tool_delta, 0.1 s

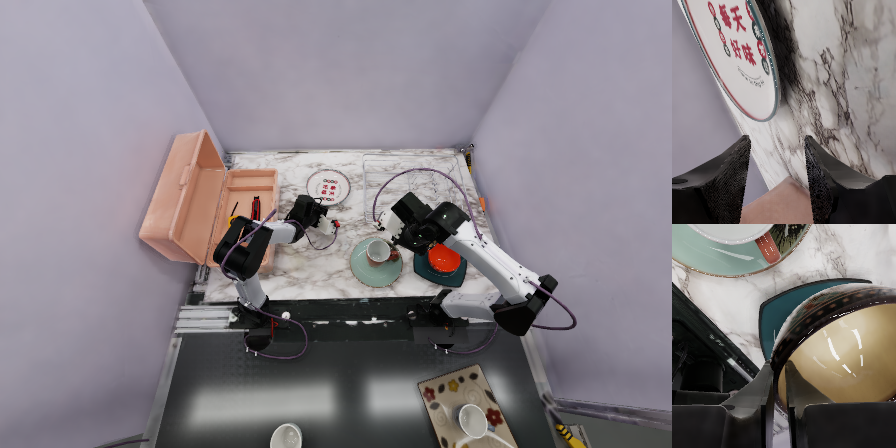R 237 750 336, -10 96 24, 44 -18 88, 7. L -98 899 588, 37 61 70, -30 79 -53, 40. Camera 950, 0 87 49, 100 0 0

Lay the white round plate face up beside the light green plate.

R500500500500500500493 L502490505508499498499
